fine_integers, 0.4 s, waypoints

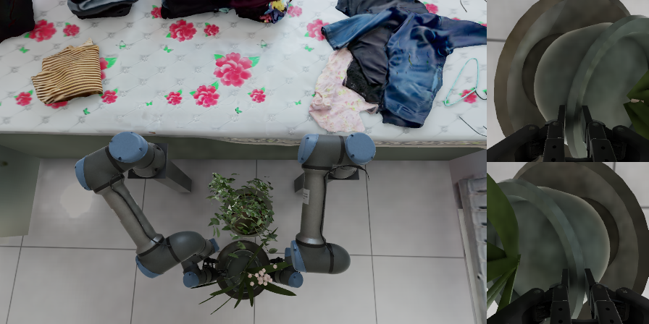R -546 -113 -572, 0 53 -85, 1 -85 -53, 20. L -545 107 -572, 1 -54 -84, -1 -84 54, 20. Camera -276 8 1126, 24 -1 -97, 0 -100 1
-54575,-11251,-57243,-25800,-114,-101,1986,-54487,10731,-57214,25763,-63,163,1995

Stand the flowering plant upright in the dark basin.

-54748,-10781,-56948,-25661,-33,21,4968,-54840,10118,-56711,25642,44,67,5029
